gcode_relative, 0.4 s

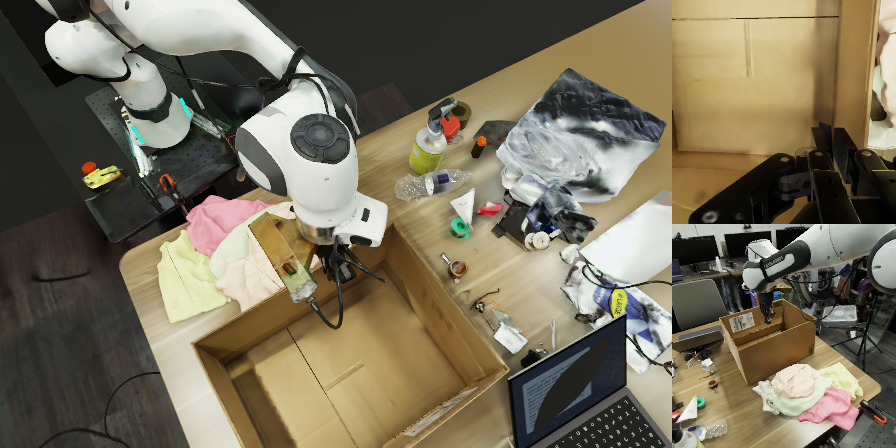R 708 47 328, 10 -4 -99, -99 13 -10, 8. Camera 931 -125 1059, -35 29 -89, 63 78 0

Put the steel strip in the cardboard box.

G91 G1 X19.4 Y-2.0 Z-18.3 A0.2 B-1.7 C0.9 S0.2
